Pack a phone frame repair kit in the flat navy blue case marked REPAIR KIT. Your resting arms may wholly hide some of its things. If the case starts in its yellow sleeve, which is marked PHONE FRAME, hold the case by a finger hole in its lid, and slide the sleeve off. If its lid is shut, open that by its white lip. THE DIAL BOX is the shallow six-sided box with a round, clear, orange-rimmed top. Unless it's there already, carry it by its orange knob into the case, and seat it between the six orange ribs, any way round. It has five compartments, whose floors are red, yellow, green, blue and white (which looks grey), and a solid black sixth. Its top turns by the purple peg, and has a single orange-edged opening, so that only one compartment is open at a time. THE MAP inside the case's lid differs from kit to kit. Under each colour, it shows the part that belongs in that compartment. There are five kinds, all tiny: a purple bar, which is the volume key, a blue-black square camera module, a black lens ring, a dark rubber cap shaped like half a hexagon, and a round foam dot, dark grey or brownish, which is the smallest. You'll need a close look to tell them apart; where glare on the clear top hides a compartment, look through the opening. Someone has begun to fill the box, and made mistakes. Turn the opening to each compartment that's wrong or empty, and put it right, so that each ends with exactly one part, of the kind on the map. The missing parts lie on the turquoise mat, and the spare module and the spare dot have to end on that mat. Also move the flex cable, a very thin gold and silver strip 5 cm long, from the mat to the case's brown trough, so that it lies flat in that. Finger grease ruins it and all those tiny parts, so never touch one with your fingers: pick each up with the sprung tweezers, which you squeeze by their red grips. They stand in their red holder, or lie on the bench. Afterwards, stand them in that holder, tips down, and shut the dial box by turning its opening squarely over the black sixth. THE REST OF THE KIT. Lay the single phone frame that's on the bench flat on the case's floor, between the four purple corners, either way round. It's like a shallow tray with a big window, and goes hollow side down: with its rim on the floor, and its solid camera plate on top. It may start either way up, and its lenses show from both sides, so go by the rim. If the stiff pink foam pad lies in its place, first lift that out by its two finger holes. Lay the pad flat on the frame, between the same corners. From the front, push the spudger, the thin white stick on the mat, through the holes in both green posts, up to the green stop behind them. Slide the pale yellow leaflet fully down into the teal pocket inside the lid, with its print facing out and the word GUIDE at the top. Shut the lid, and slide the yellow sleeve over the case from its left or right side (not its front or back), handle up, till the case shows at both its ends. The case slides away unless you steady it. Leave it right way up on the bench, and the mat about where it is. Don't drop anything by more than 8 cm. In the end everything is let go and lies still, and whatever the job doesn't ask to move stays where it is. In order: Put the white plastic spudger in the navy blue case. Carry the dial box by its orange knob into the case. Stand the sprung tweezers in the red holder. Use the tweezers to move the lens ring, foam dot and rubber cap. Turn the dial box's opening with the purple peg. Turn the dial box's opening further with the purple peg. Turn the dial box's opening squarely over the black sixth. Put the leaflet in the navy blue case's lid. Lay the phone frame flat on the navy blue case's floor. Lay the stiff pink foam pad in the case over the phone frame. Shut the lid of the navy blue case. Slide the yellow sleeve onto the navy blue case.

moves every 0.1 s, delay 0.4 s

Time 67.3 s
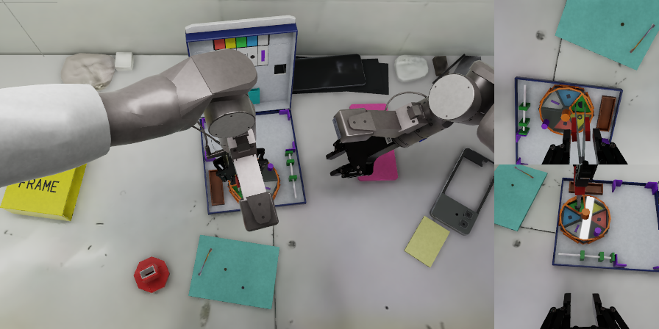C571 R543699319442581490483500599026e612610260 L501692311505600492403502474025e435587279

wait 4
L500497500
L500494500
L500489501
L500486501
L501481501
L501478500
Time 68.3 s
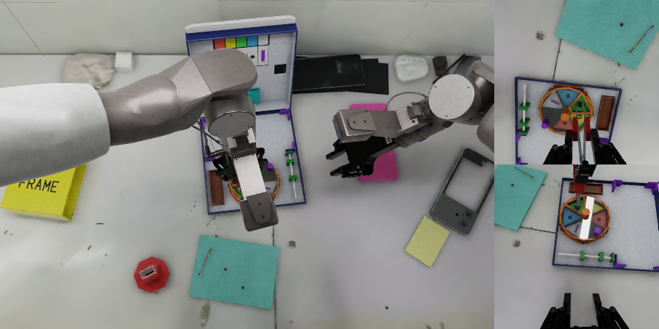C571 R543699319442581490483500599026e612610260 L501691310504600492403502474023e435586279

R485502501 L496483490500506500500
R470503503 L490490480500511500500
R466503500 L489494478500511500500
R467504499 L490494478501511500500
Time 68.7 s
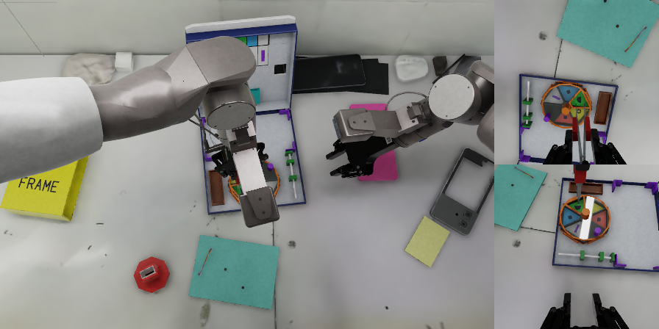C571 R543699319442581490483500599026e611610260 L501685310504600492404502474023e434584278

R465505500 L489495475501512500500
R467504500 L490495477500511500500
R468504500 L490497478500511500500e491489492
R466505502 L489500476500512499500e490490491
